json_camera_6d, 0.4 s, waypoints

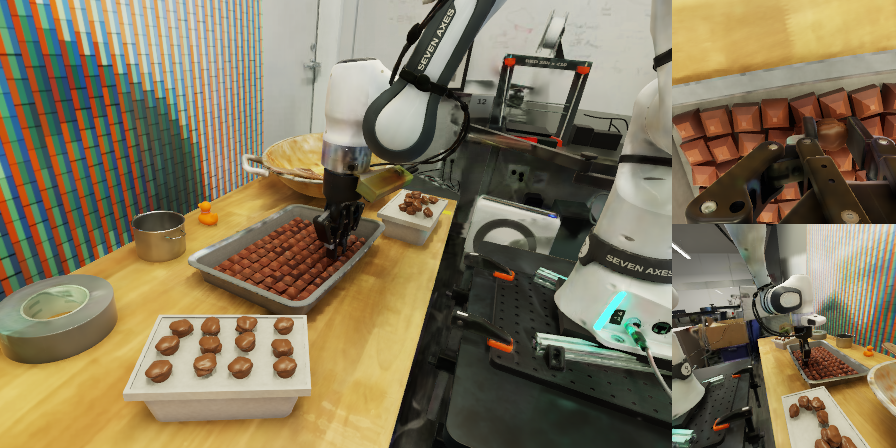R 1 50 750, -9 90 43, -58 30 -76, 24. Camera 414, 9 -90 -43
{"arm": {"position": [0.001, 0.050, 0.750], "rotation": [0.809, 0.317, -0.496, -0.581, 0.300, -0.756], "gripper": 0.024}}

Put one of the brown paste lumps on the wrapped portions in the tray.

{"arm": {"position": [0.000, 0.050, 0.751], "rotation": [0.809, 0.318, -0.494, -0.580, 0.300, -0.757], "gripper": 0.034}}
